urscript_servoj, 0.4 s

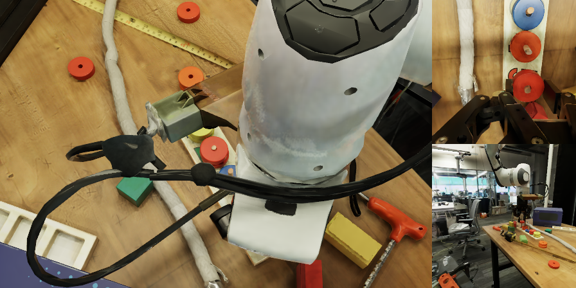R joints 8 24 5 -109 -2 133 -56, 609 147 63, -1 0 -100, -94 33 0, 35. Camera 777 203 560, -36 -29 -88, -66 75 2
servoj([0.1432, 0.4162, 0.0958, -1.9090, -0.0283, 2.3189, -0.9795])
rq_move(144)

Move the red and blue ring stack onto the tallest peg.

servoj([0.1431, 0.4319, 0.0948, -1.9175, -0.0309, 2.3429, -0.9795])
rq_move(200)
